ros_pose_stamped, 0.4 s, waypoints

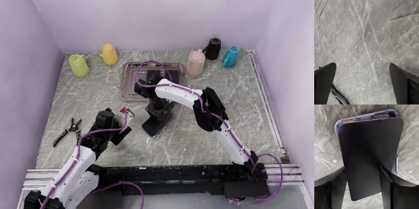R 288 44 30, 7 -17 -98, -72 -69 6, 50. L 231 249 82, 69 -17 -70, -60 -67 -43, 85. Camera -187 61 965, 51 -2 -86, -7 -100 -2
right_pose: {position: {x: 0.2880, y: 0.0436, z: 0.0296}, orientation: {x: 0.917, y: -0.388, z: 0.065, w: 0.063}}
right_gripper: {position: 0.0499}
left_pose: {position: {x: 0.2308, y: 0.2491, z: 0.0820}, orientation: {x: -0.832, y: 0.396, z: -0.380, w: 0.078}}
left_gripper: {position: 0.0852}

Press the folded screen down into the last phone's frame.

right_pose: {position: {x: 0.2856, y: 0.0403, z: 0.0235}, orientation: {x: 0.917, y: -0.387, z: 0.062, w: 0.072}}
right_gripper: {position: 0.0000}
left_pose: {position: {x: 0.2306, y: 0.2490, z: 0.0817}, orientation: {x: -0.832, y: 0.396, z: -0.381, w: 0.078}}
left_gripper: {position: 0.0854}
